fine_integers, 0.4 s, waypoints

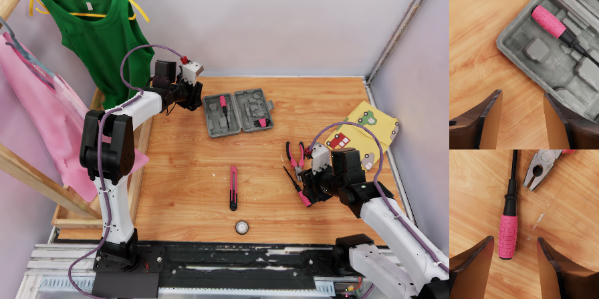R 209 -235 67, 52 32 -79, 51 -86 -2, 44. L 536 144 103, 64 -49 -59, -60 -80 2, 41. Camera -118 11 854, 51 3 -86, 2 -100 -2
20856,-23537,6723,-27127,-7308,-9170,4397,53582,14365,10350,24341,-8033,12223,4102

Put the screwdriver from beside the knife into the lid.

21496,-21912,5730,-27553,-5924,-9956,4392,53585,14372,10346,24342,-8033,12235,4133
